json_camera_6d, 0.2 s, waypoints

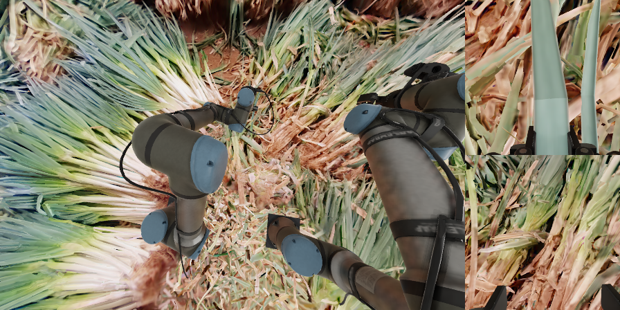R 565 -201 534, 25 -24 94, 92 37 -15, 87. L 99 -305 870, 14 -18 97, 98 17 -11, 29. Camera 947, -7 -21 -98
{"right": {"position": [0.565, -0.201, 0.534], "rotation": [0.313, -0.896, -0.315, 0.916, 0.372, -0.147], "gripper": 0.087}, "left": {"position": [0.099, -0.305, 0.870], "rotation": [0.148, -0.968, -0.202, 0.978, 0.173, -0.114], "gripper": 0.029}}

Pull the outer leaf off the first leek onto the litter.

{"right": {"position": [0.565, -0.201, 0.534], "rotation": [0.314, -0.896, -0.316, 0.916, 0.373, -0.147], "gripper": 0.087}, "left": {"position": [0.099, -0.303, 0.874], "rotation": [0.148, -0.969, -0.199, 0.979, 0.172, -0.113], "gripper": 0.029}}
